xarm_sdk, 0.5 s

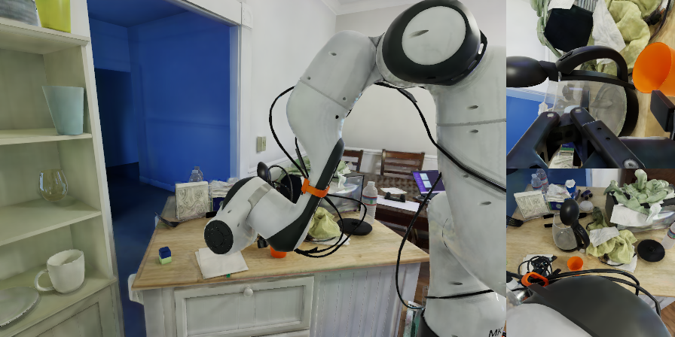R 491 -108 162, 24 -93 -28, -41 17 -90, 62. Camera 93 556 512, 55 -80 -23, -82 -57 2
arm.set_servo_cartesian([491.4, -108.5, 162.0, -107.6, -19.9, -159.6])
arm.set_gripper_position(598)

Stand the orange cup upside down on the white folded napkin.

arm.set_servo_cartesian([467.9, -106.5, 143.1, -101.9, -43.7, -151.4])
arm.set_gripper_position(770)
